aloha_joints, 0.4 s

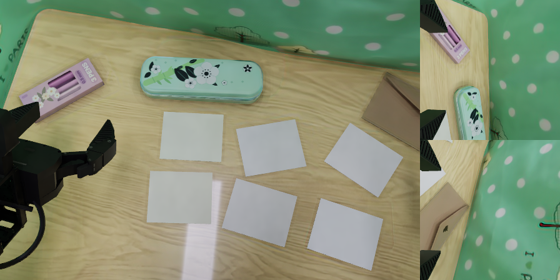R joints 27 -11 -35 -156 -5 69 43, 374 -344 151, 78 21 -58, 26 -96 1, 108. L joints 31 14 18 -161 31 72 6, 367 233 125, 79 -11 -60, -13 -99 1, 108. Camera 150 3 766, 29 4 -96, 12 -99 0
[0.537, 0.250, 0.316, -2.808, 0.546, 1.248, 0.098, 1.00, 0.478, -0.188, -0.614, -2.715, -0.094, 1.197, 0.750, 1.00]

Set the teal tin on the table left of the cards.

[0.459, 0.359, 0.287, -2.763, 0.559, 1.288, 0.043, 1.00, 0.512, -0.201, -0.607, -2.694, -0.112, 1.124, 0.799, 1.00]
